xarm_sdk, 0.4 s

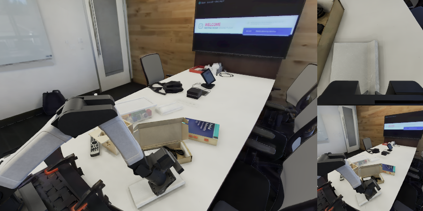R 400 -227 18, 50 -16 -85, -41 -91 -7, 12. Camera 66 -485 652, 70 55 -46, 62 -78 -1
arm.set_servo_cartesian([400.0, -226.8, 17.8, -175.3, -31.2, -27.0])
arm.set_gripper_position(143)

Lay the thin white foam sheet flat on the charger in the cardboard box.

arm.set_servo_cartesian([396.6, -221.1, 21.9, -166.6, -29.7, -31.3])
arm.set_gripper_position(20)
